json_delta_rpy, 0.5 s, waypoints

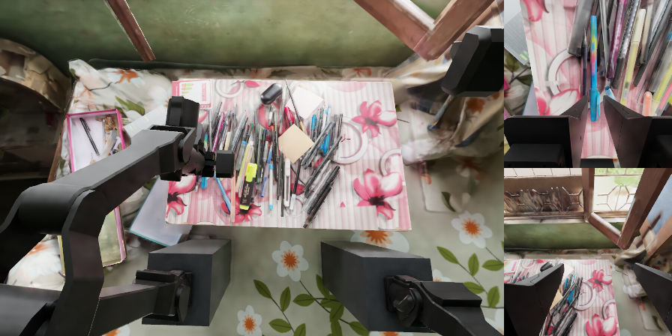R 353 -229 372, 76 1 -65, -1 -100 -2, 86. L 273 209 48, 10 0 -99, -3 -100 0, 19. Camera 147 60 634, 21 3 -98, 1 -100 -3

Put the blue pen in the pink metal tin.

{"right": {"position": {"x": 0.0, "y": -0.3, "z": 0.4}, "rotation": {"roll": -0.1, "pitch": -0.1, "yaw": 0.0}}, "left": {"position": {"x": 10.3, "y": -0.5, "z": -10.4}, "rotation": {"roll": -0.1, "pitch": 0.6, "yaw": -0.2}, "grip": 0.18}}
